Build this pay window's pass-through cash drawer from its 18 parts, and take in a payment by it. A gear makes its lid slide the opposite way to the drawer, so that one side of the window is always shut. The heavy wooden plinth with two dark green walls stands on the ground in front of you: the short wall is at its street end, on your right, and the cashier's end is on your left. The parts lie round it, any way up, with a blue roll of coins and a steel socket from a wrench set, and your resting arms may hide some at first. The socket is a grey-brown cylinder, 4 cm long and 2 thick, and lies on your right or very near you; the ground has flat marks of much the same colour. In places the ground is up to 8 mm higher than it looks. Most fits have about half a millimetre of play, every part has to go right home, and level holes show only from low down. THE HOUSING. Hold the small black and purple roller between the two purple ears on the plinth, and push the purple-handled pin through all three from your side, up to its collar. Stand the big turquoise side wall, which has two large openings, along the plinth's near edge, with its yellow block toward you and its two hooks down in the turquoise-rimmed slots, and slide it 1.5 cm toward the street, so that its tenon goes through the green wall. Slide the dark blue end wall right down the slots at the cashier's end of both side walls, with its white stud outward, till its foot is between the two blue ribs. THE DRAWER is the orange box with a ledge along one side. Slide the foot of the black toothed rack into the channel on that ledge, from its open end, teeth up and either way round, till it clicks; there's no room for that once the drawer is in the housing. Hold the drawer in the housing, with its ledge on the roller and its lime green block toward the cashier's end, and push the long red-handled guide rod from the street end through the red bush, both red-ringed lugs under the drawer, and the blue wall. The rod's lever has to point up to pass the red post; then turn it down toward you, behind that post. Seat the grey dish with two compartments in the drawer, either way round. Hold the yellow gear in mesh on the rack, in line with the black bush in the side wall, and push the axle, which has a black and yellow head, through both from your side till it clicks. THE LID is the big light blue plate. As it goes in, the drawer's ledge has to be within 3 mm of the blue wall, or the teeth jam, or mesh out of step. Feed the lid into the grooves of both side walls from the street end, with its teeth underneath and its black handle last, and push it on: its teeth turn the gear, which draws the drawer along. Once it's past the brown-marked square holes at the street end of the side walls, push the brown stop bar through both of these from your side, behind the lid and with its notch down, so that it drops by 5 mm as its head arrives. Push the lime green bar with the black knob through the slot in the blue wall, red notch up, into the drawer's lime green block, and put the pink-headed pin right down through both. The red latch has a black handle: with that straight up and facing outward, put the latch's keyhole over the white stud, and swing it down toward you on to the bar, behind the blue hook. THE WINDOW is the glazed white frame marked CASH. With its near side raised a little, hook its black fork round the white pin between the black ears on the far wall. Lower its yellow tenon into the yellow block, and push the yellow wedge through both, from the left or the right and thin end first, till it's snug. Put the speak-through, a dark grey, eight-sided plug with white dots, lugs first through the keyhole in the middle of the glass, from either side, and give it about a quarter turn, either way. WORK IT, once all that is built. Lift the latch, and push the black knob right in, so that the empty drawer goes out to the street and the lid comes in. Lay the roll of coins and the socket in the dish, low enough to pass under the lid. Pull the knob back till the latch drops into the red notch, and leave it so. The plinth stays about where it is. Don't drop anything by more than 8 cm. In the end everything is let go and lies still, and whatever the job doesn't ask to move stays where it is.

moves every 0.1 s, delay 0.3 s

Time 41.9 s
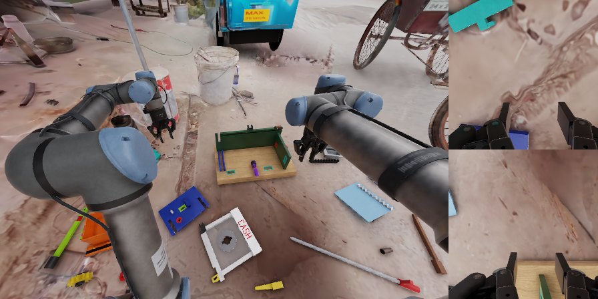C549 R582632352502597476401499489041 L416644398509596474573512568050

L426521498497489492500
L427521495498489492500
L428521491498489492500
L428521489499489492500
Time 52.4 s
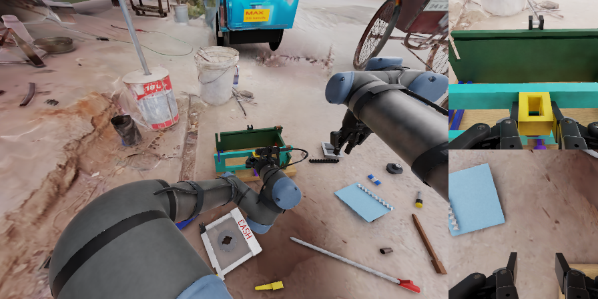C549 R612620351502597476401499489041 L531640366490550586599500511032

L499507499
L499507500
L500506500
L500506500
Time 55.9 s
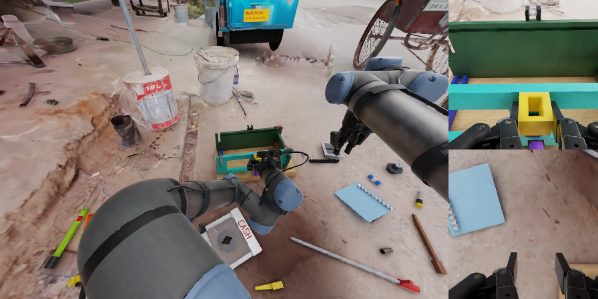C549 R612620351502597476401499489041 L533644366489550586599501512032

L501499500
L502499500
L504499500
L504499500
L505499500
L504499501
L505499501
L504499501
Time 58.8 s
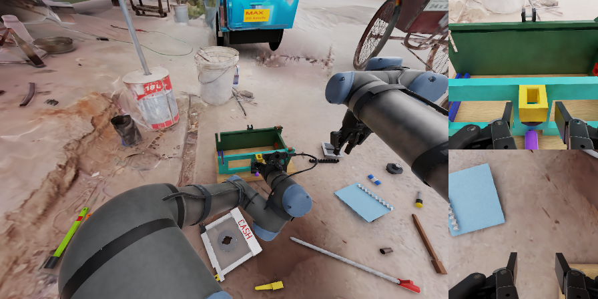C549 R612620351502597476401499489041 L536641359488551585599502513044

L433518488485490498500
L432517495486490498500
L431516499486489496500
L430517496486489495500
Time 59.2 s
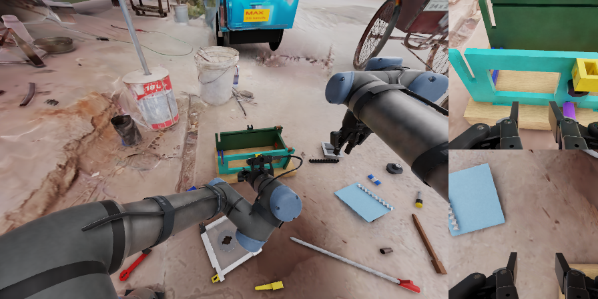C549 R612620351502597476401499489041 L517643348482564575598502522032

L432517491486488494500
L433517486486488494500
L436518478486487492500
L437519474485486491500
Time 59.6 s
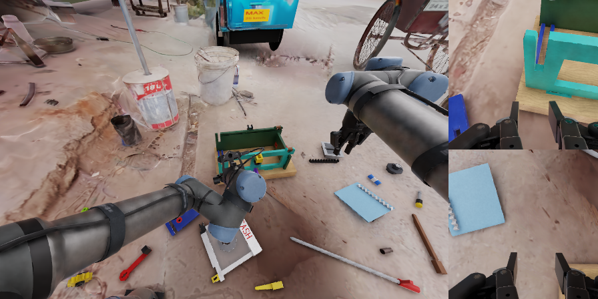C549 R612620351502597476401499489041 L492649347476577559594503535032

L441521466485485490500
L444522462486484489500
L456520460488485489500
L465517463489486489500
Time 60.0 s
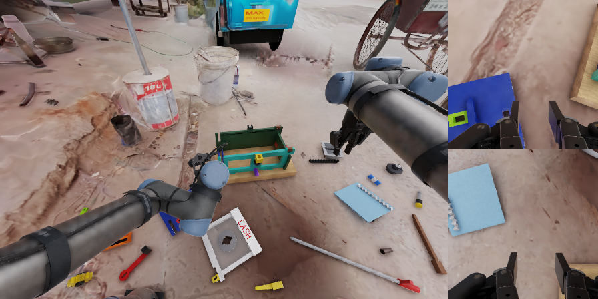C549 R612620351502597476401499489041 L466657337477590536586501552032

L482510478494492493500
L492504491498497497500
hold
hold
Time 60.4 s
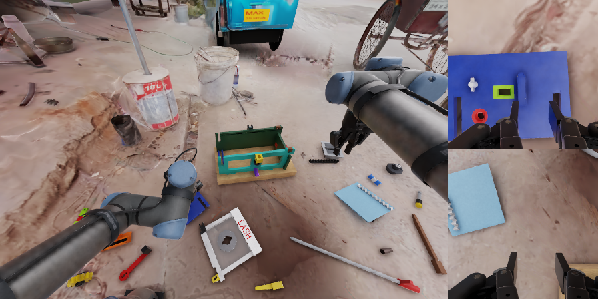C549 R612620351502597476401499489041 L452663324484597520575499566032

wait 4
L498509501
L497517502499500499500
L496524502
L496523502498499499500
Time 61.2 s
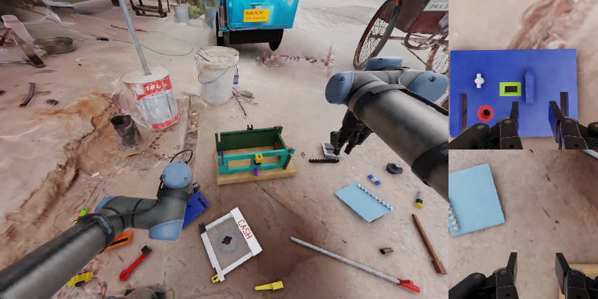C549 R612620351502597476401499489041 L452664324484597521576498565032

L495525503
L495526505
L496524505
L497520504
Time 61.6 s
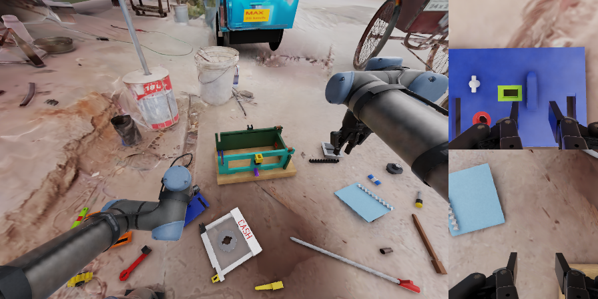C549 R612620351502597476401499489041 L451672325485597519576499565032

L498514503
L498510502
L499506501
L499504501
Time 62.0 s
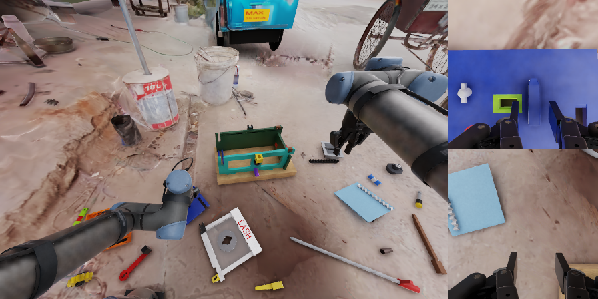C549 R612620351502597476401499489041 L450680326485597519575499566032

L499502500500500499468
L499501500500500499468
L499500500500500500469
L500500501500500500485
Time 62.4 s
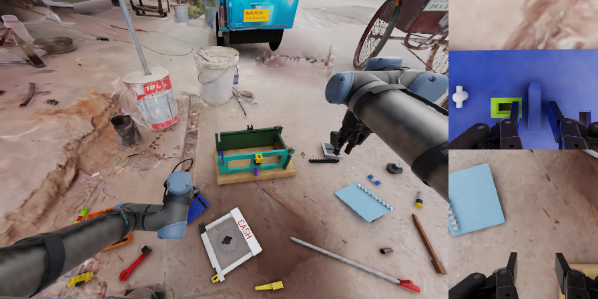C549 R612620351502597476401499489041 L450682327485597519575499566031

L500500501500500500487
L500500501500500500487
L499500500501500500487
L499500500
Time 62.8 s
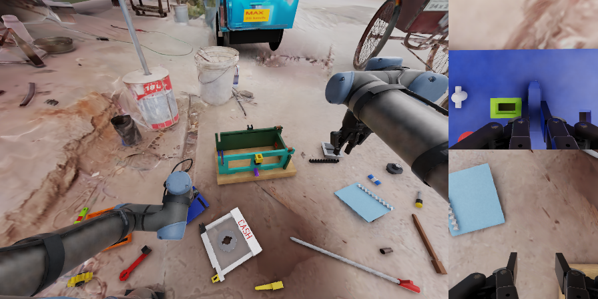C549 R612620351502597476401499489041 L449682327486597519576499565013

hold
hold
hold
R486489510502496500490 L500481500
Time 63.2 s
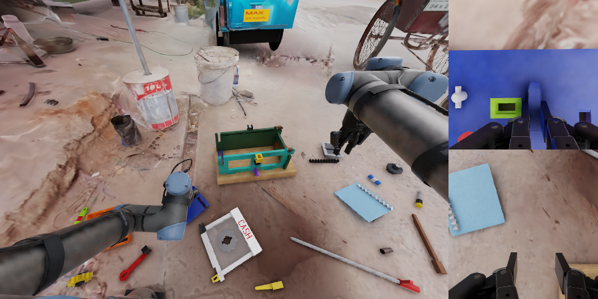C549 R612620351502597476401499489041 L449682327486597520576498565013

R471479519504493501490 L500463500
R453467529506488501491 L508447511506500497490
R446464530506487502500 L516448520511500494490
R439461528506485502500 L524449527516500491490
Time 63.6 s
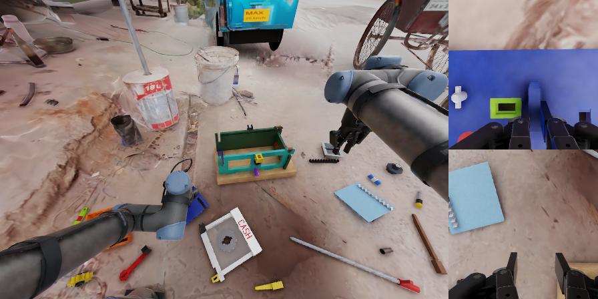C549 R609618352502597477401499486036 L449679326486597519576498565013

R438461525506486502500 L527450528518500490490
R436461520506486502500 L528450529519502490490
R436460517506486502500 L528450530519504490490
R435460512506485503500 L528453534520508493490
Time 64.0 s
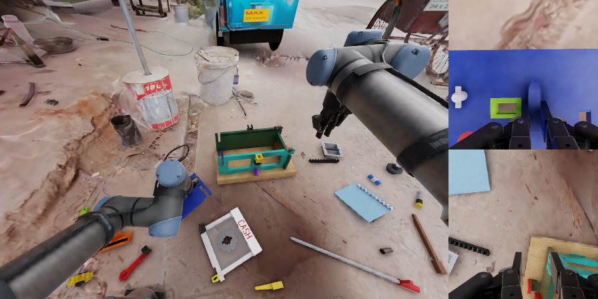C549 R589605363503599485405499470031 L455660333493594532575483564013

R434460509506485503500 L529455537522511496490
R433460504506486503500 L530457538523513499490
R433460501506486503500 L530457537523514500490
R434460496506485503500 L531456534524514501490
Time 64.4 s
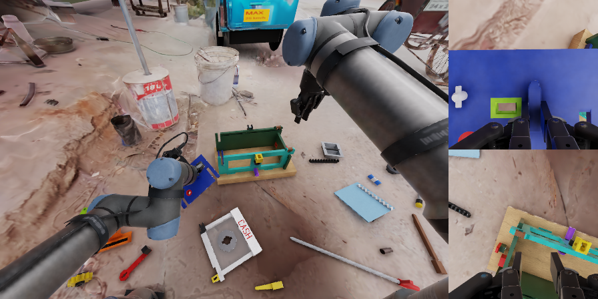C549 R565590368502600494412499453031 L465642345506584555576461552013

R435460493506485503500 L531454530525514501490
R435460487506485503500 L533451524527514502490
R435460485505486504500 L534449520528514502490
R438461481505486504500 L534449513528514503490
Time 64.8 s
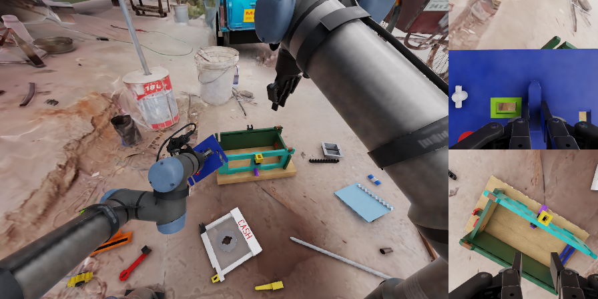C549 R540575368499600502422500437031 L476626358517564575583449525013

R441462479505486504500 L534449508528513504490
R454470480504488503500 L532450500529512504490
R465477483503491503500 L532451495530512504490
R482489491501496501500 L530453487530511504490
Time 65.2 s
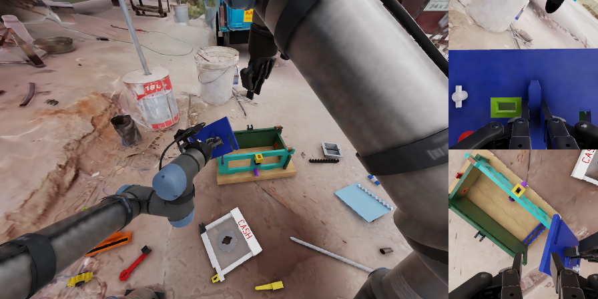C549 R517560362493599508435502424031 L488608365530536588586449491013

R492495496 L529455482530510505490
L526460475530509505490
L524463472529508505490
L519472473524506504490
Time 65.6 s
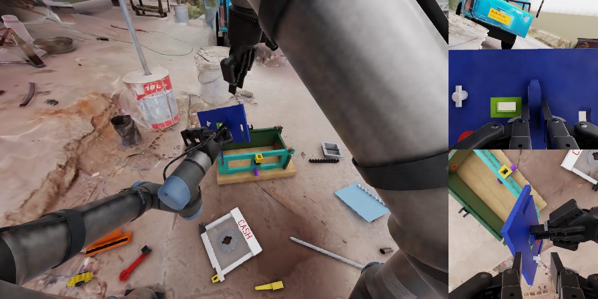C549 R505553357489599510443502418031 L500590363542503591585463462013

L515480478519504502490
L507491488510502501490
L503496495504501500490
hold
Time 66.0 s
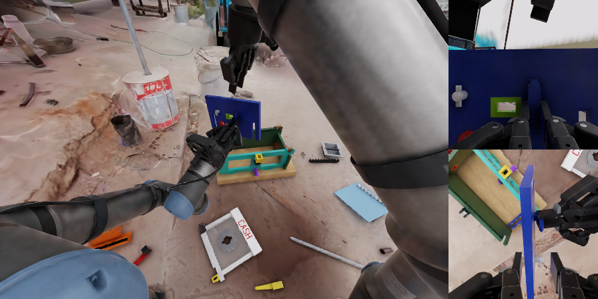C549 R505552357490599510443503418031 L508578354551477583582484445013

hold
hold
hold
hold
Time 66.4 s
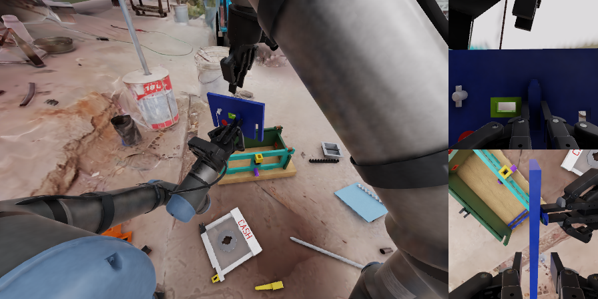C549 R505552357490599510443503418031 L509576352552472581581488443013

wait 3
R498512502
R496523504
R496527504
R498521502
R499518501
R499517501
R499512501
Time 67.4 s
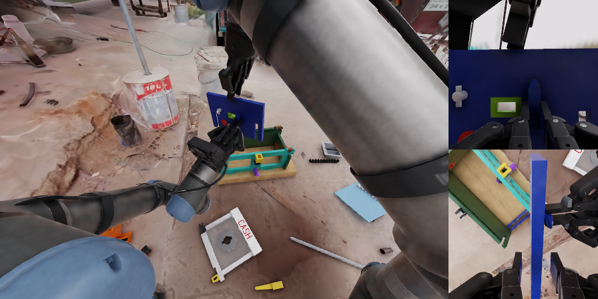C549 R504560358490599510443502418031 L509576352552472581581488443013

R499509501
R500504500
R500503500
R501500499501499500468
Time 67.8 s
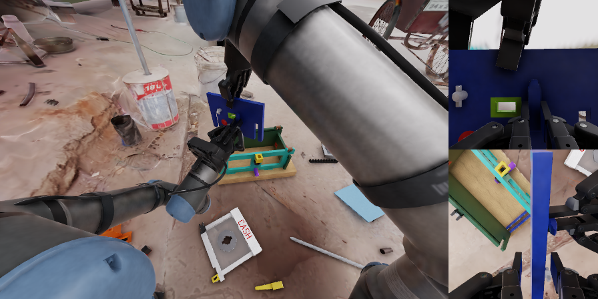C549 R504566359490599510443503418031 L509576352552472581581488443013

R500499500501499500468
R501498499500500500468
R500499500500500500483
R500500500500500500486
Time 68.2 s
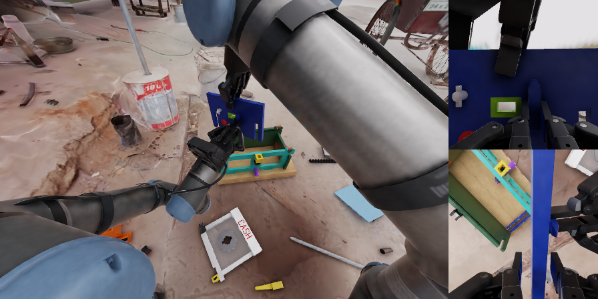C549 R503567359490599511443503418024 L509576352552472581581488443013

R500500500501500500486
R500499500500500500486
hold
hold
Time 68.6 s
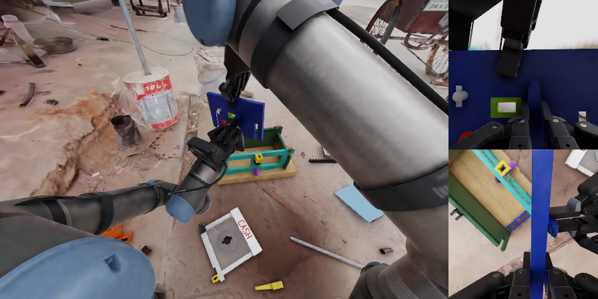C549 R503567359490599511443503418013 L509576352552472581581488443013

hold
hold
L501501500500500500514
L501501500500500500511
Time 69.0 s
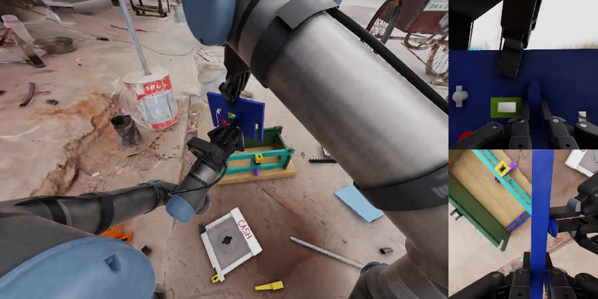C549 R503567359490599510443503418013 L509576352552472580581488443013

L501501500500500500511
hold
hold
hold
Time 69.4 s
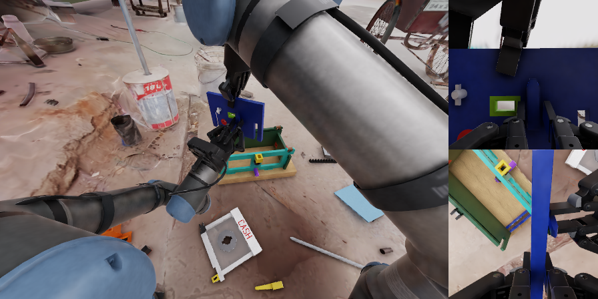C549 R503567359490599511443503418013 L509576352552472581581488443022

hold
R496510508501506500490 L488506482
R492519516501512501490 L477512465
R486533526502520501490 L470525474494499505500
R483540531502523501490 L473534496489499509500
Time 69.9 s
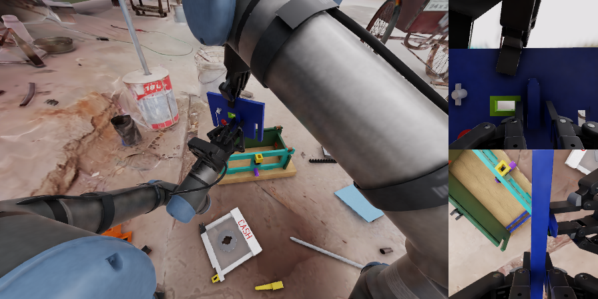C549 R503567359490599511443503418013 L509577351552472580581488443024

R483546533502526501490 L477545525481499513500
R484546532502526502490 L480549539478500513500
R485547530502526503490 L479554545475501513500
R485548529503526503490 L475555541474502512500
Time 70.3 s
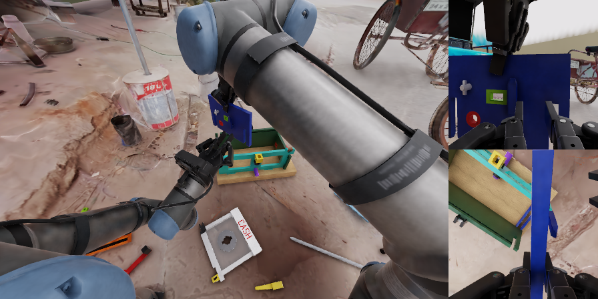C549 R499578368492598516424504435013 L499587345553483583583489445024

R487548526503525503490 L470557531471504509500
R488546524503525503490 L466557525470505506500
R491537518502520503490 L464553512469507500500
R493529514502515502490 L464548505469507497500
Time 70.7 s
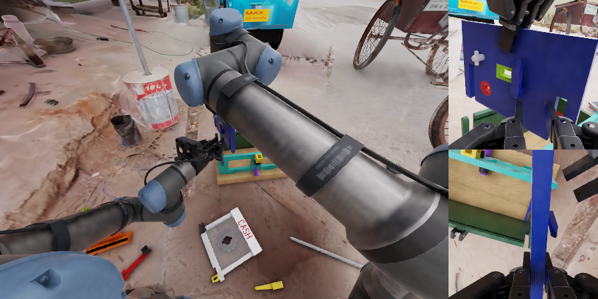C549 R493595379494597522407502464013 L491608360555520581584484448024

R497516507501507501490 L465535494471506491500
R499508503500503500490 L467527490473505488500
R500503500 L472514487478503485500
R500503500 L477506488481501485500
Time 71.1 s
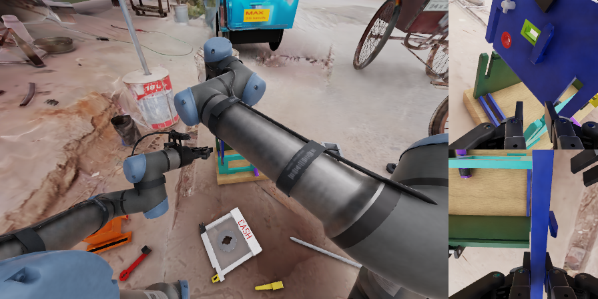C549 R490607386496597526401499487013 L478627364561549562579463451024

R499502500 L487500493490500491500
L494498497496500496500
hold
hold
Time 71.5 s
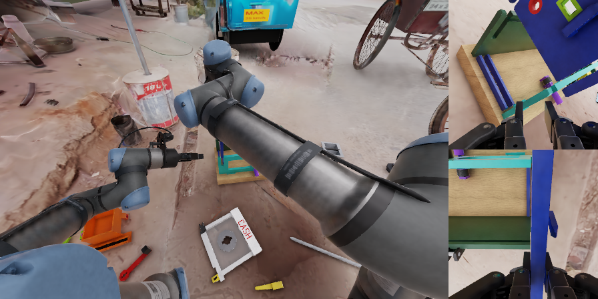C549 R490608386496597526401499488013 L469633360572552545569438462024

hold
hold
R499504500
R499508500501499498490
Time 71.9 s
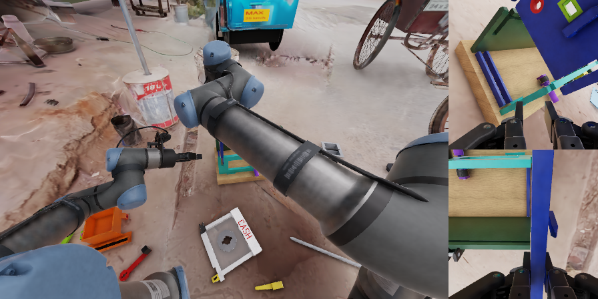C549 R490608386497597526401500488013 L468633360573552544567436463024

R500508500
R500506500
R501504500
R501504500
R501504500
R500503500
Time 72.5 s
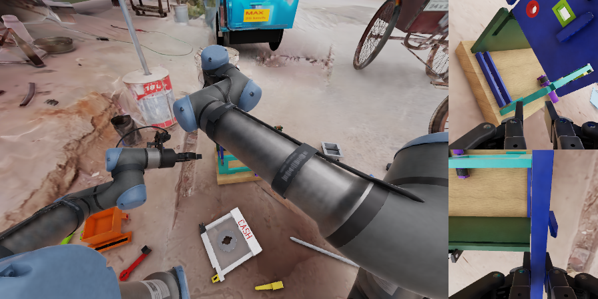C549 R490610386498596526401501487013 L468632360573552544567436463024

R501504500
R501503500
R501504500
R500506500
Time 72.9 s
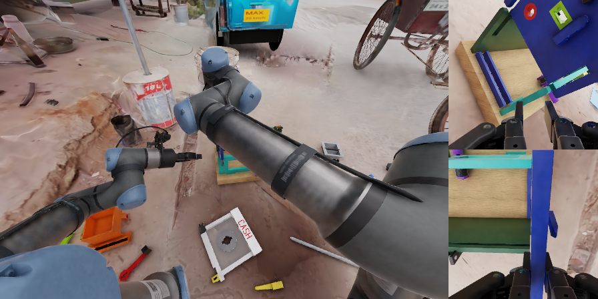C549 R490612386498596526401501487013 L468632360573552544567436463024

R500509500
R501511500
R501512500
R501512500
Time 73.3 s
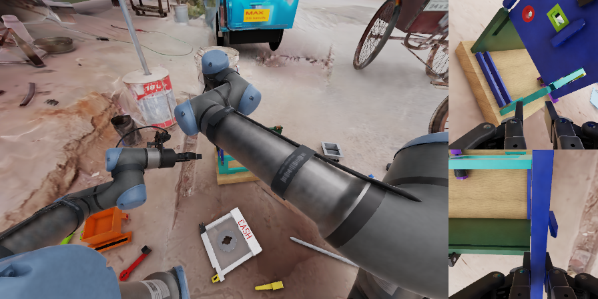C549 R490613386498596526401501487013 L468632360573552544567436463024

R500511500
R500511500
R501509500
R501509500
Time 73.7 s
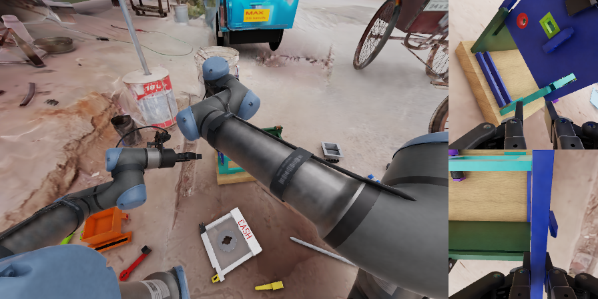C549 R490617386498596526401501487013 L468632360573552544567436463024

R501509501
R500511501
R501512500
R501512500
